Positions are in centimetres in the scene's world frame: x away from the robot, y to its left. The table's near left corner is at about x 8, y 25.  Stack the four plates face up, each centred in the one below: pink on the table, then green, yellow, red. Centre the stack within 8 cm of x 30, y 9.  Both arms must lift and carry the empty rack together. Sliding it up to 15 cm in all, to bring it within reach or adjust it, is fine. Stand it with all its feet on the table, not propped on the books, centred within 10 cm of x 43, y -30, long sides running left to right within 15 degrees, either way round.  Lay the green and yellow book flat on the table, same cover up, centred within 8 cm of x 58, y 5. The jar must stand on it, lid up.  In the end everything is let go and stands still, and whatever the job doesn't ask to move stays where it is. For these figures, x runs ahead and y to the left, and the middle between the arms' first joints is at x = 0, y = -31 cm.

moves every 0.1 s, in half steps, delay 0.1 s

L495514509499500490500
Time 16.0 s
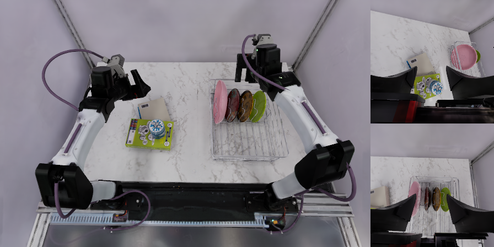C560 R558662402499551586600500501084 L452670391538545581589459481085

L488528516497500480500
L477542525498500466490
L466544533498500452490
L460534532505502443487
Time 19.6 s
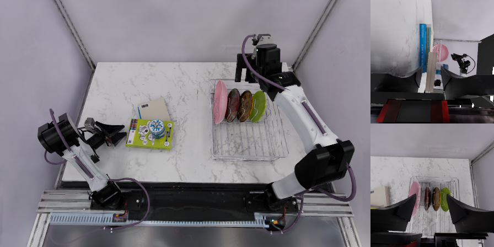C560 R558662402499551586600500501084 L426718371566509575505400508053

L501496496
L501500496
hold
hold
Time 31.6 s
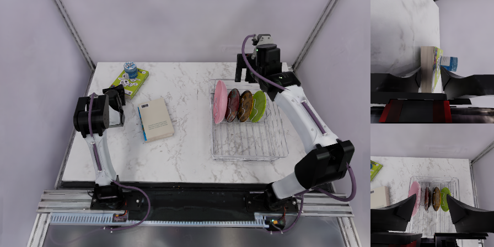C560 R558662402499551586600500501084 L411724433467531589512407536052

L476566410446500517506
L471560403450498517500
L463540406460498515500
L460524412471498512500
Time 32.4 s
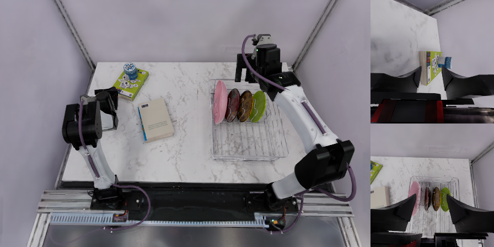C560 R558662402499551586600500501084 L405714421464531588521411540058

L588516436472540514500
L573542444467532510500
L573554440463532511500
L574564436459532511500
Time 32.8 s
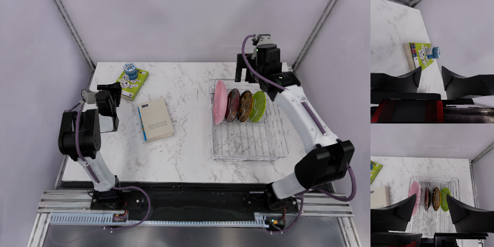C560 R558662402499551586600500501084 L415702418475523594532410530058

L585562428457538514500
L570566436459532511500
L570564436459532511495
L572572434457532514495
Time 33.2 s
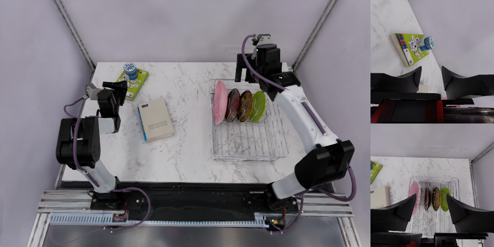C560 R558662402499551586600500501084 L424695415486521597540412525058

L587570428456538516500
R513508494498504498491 L597562427458542518500
R527516490494508497491 L595562427460542519500
R538524485492510497493 L591570427458540520500
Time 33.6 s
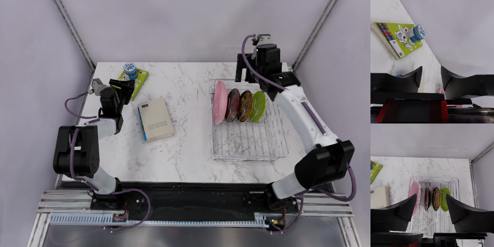C560 R558662401499552586600500501079 L436689411500520598547414518054

R558532478489516493477 L592572429458540522495
R573538472487520494477 L590568432460540521495
R580538465487524492483 L588562436463540523500
R580532465487524492480 L589554438465540523500
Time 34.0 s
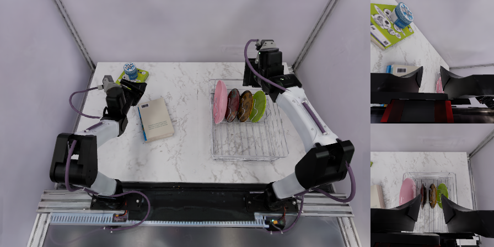C560 R565669399505557582600498496053 L450686406515523596555417511049

R580530465487524492481 L589548440467542525500
R578530465487524492486 L587548440469542524500
R576534464487524490500 L587550438469542526495
R574534464487522490500 L584554436469542526495
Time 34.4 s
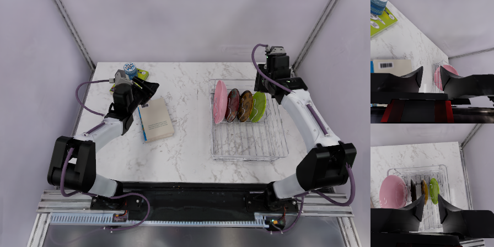C560 R576674396515563576599494486034 L464682402531524592561420500049

R570530466489522491500 L582554437469540528500
R553516475493516493500 L580552437471540528500
R534504481497510494500 L580552435472542530500
R517494488499506496500 L572556438471540528500
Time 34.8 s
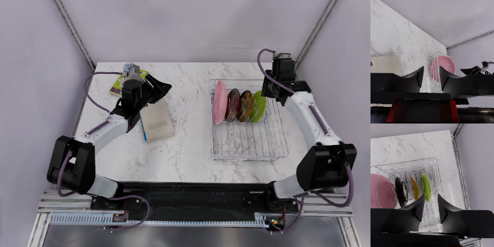C560 R584680392523567571597490478034 L478677398545525586564424488045

R511492489501504496500 L572560438472542530500
R511492490499504496500 L572568438470544532500
R511492490 L567578441470540532500
R509492491 L568582436468542534500
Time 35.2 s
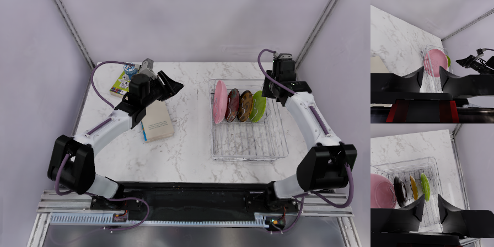C560 R585680392524567570597490477034 L491670393558525577564428474045

R507494495 L570584434469544536500
R506496497 L557580440470540534500
R504498499 L560578438470544536500
L560580434471548538500
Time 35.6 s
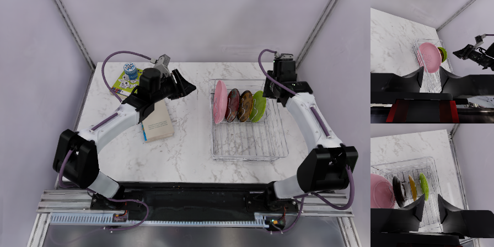C560 R586679391526567570596488476034 L503668389569528567563432463045

L548584439470542536500
L554586432472544536500
L549590431472542536500
L548586435472542536500
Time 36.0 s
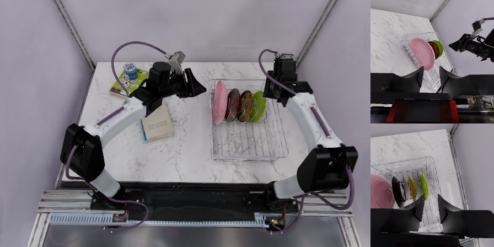C560 R586679390526567570596488475034 L513665385578532554560436451045

L541596444472536534500
L526606452472528532500
L517612459472520532500
L511610460474516530500
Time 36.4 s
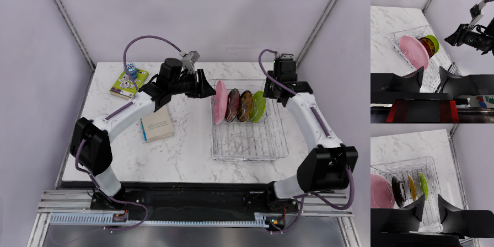C560 R586679390526567570596488476034 L522666383583535544556439444045

L509600462475516527500
L505592465475514525500
L504588467477514525500
L504588467477512525500
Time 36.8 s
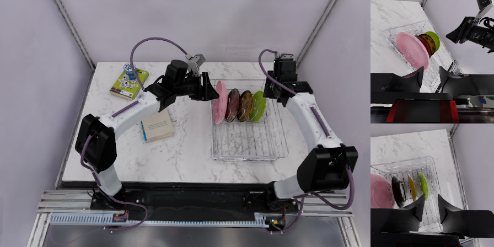C560 R586679390526567570596488476034 L525670382583538541555440442045

L503590465477514525500
L501586466477512523500
L496584466477512523500
L492580467477510523500
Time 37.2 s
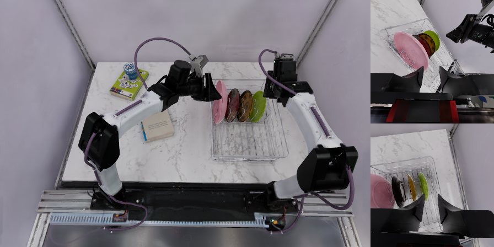C560 R586679390526567570596488476034 L528672382584539539555440442045

L490576467477510523500
L490576467477510523500
L489578465477510523500
L487578465477508523500
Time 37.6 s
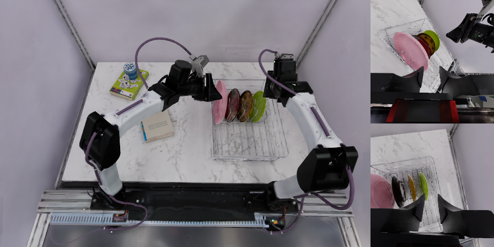C560 R586679390526567570596488476034 L528673382584539538555440441045

L486564468479506521500
L482548474482502517500
L483534480485500512500
L486526486489500510500
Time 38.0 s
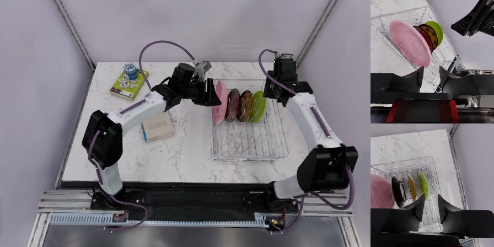C560 R586679390526567570596488476034 L528679380582546533556441442045

L489520489493500507500
L491514493495500505500
L496508497
L498504498
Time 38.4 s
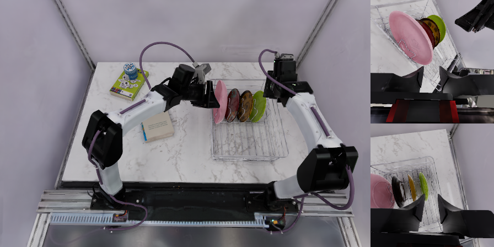C560 R586679390526567570596488476034 L527681378581550531558441444045

hold
hold
hold
hold
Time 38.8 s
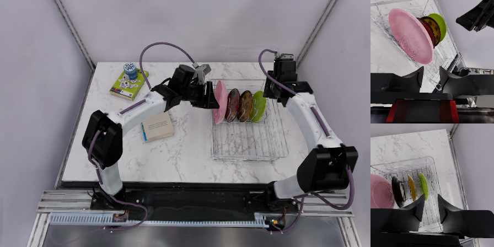C560 R586679390526567570596488476034 L526682378580551531559441445045

hold
L500496502
L500496502
L511498511
L523500519501500496500
L540508529
L557510537
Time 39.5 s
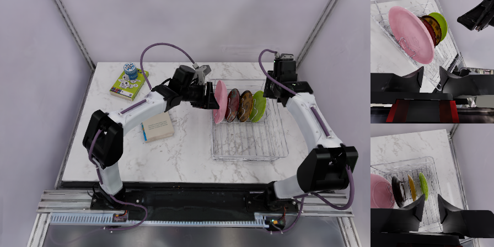C560 R586679390526567570596488476034 L527684378580552530559441445045

L567504535503500494500
L569500531505500493500
L550490524505498493500
L531482522507496493500
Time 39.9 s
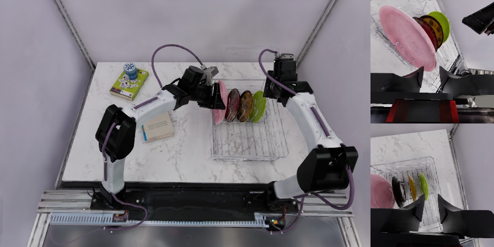C560 R586679391526567570596488476034 L535689381581553527558440445045

L517478518507494493460
L513474519507494493460
L511476519505494495470
L505484520504492497495
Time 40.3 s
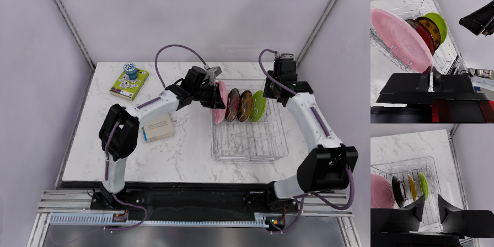C560 R586679391526567570596488476034 L537689381582550526556439443006

L505484520504492497495
L504486516504494497495
L504488512
L503492510
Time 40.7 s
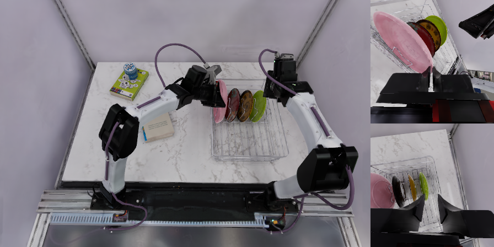C560 R586679391526567570596488476034 L537687383582550529557440444006

L509476509
L513458508
L521432505
L524414499506502497496
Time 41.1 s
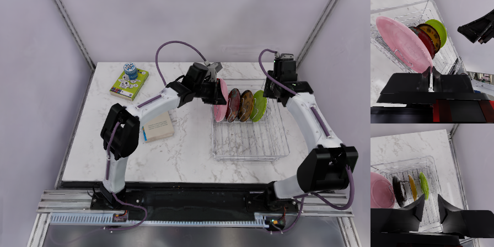C560 R586679391526567570596488476034 L538685385581551530558440446005

L521416493510504497496
R497500494498504498500 L524406481518506496496
R493498491496508497500 L527396474526508495496
R490498485493512495500 L530386470529510494496
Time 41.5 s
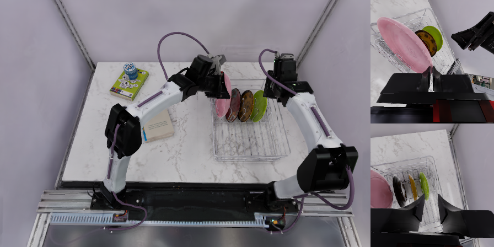C560 R586679391526566570596488476034 L541676386579551533560441446005

R491504475487520492500 L526384464532512498496
R485514466481524490500 L519384463534512500496
R487518459476526489500 L512390466535510503496
R488534453474526489500 L473422467528508512496
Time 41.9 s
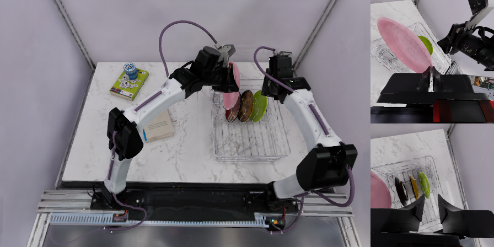C560 R584677390531568567595486471034 L547660383581544538558447438005

R489546447473526492500 L439452468521506521496
R486558443471524492500 L411478467516504528496
R494544454477520493500 L421474466513504522496
R489534459483520492500 L409460466515504518496
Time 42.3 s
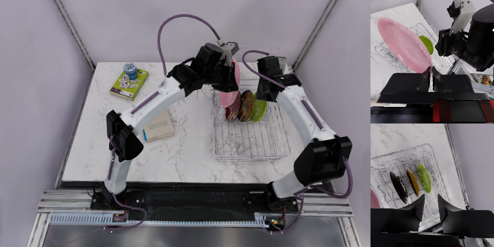C560 R580682385537574556592480465034 L543658380577550540562456435005

R483524462489520489500 L399456469515504518496
R473522461489522489500 L385470469511502523496
R479520466490518489500 L404478472509502519496
R501532480492518489500 L404490472507504521496
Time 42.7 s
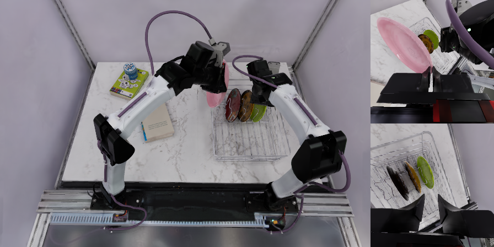C560 R575685382541576551589478461034 L531655377572556542567463435005

R521544489494516489500 L403500468505504524496
R528558498496514486500 L395510466504506530496
R526558497496512486500 L409504468505506524496
R521548493494510489500 L409504468505506526496
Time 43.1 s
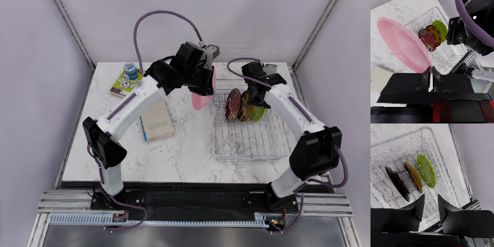C560 R575689382544576548588477458034 L520658375564564542572470437005

R519528493497508490500 L405510466505506526496
R519518491497508490500 L396518463504504532496
R519518487497508490500 L409514470503504526496
R518518485495506491500 L409516470504504528496
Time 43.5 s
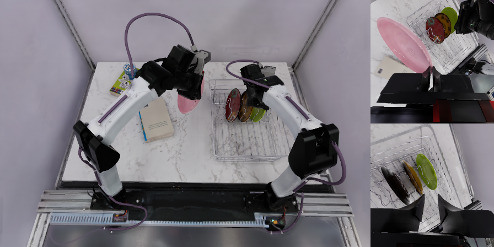C560 R575691383544575548587477457034 L509661373555572543575479438005

R518520483495506491500 L409524470502506530496
R516518484495506491500 L399534465500504534496
R511512489495504493500 L413526469500504528496
R505504495 L409528468500504530496
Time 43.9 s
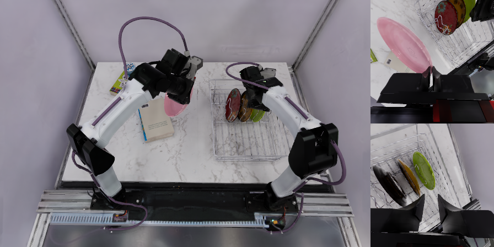C560 R577693382548575546585473455034 L498666371545578542578488439005

R501502496 L409530468500506530496
R499502496 L399540465499504536496
R499500496 L413532467498504531496
R499502496 L411534469500504530496
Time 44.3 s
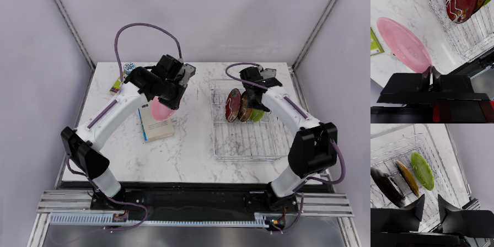C560 R577693382549574546584472454034 L488671369534584542580497440005

R499502496 L409538468498504533496
R499500496 L399546465499504536496
L416532473500504530496
L413536471498504531496
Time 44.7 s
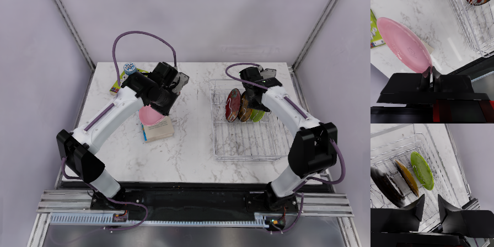C560 R577694381550574545584472454034 L478678366522589540581506441005

L411540469498504533496
L401550465497504537496
L417538471498504531496
L420536474500504530496
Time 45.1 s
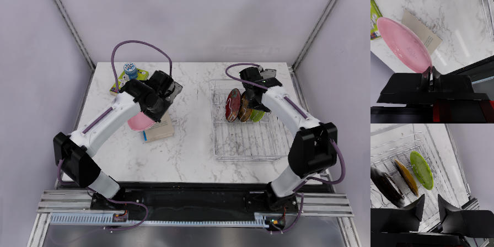C560 R578694381550574545584471455034 L468685363510592538580515442005

L418540477502504530496
L405552470499502534496
L418540473498502531496
L420540476500502530496
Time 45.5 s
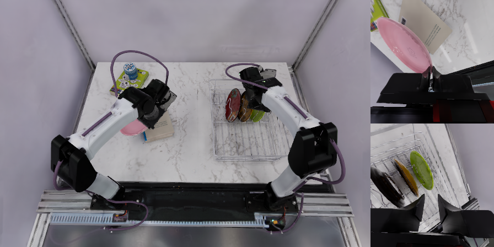C560 R578694381550574545584471455034 L459692360499593537578524442005

L420544474500502532496
L409554470499502534496
L420540472498502531496
L420542474500502530496
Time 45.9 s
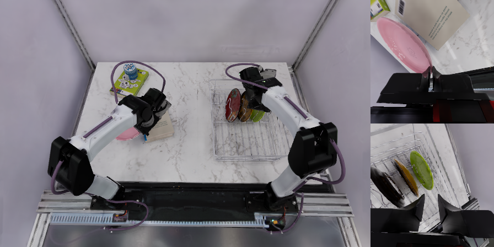C560 R578694381550574545584471455034 L451700358488593536576531443005

L420544472500502532496
L413552467499502534496
L421542470496502533496
L428534475498502531496
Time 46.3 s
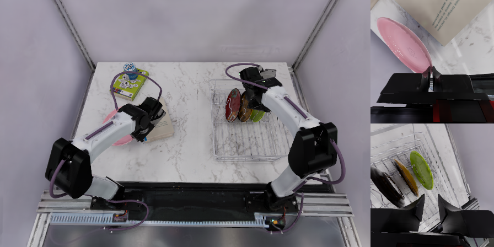C560 R578694381550574545584471455034 L443708355478591535573539444005

L435526478500504528496
L436526476499504526496
L438522474497502525496
L444516475497502525496
